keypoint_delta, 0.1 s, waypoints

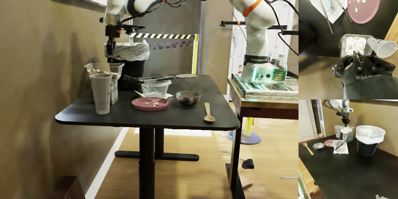R -197 166 1344, -15 99 -3, -2 -3 -100, 11. Camera 388, 0 27 96, 100 0 0

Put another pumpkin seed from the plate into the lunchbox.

R493511500495498491498500512
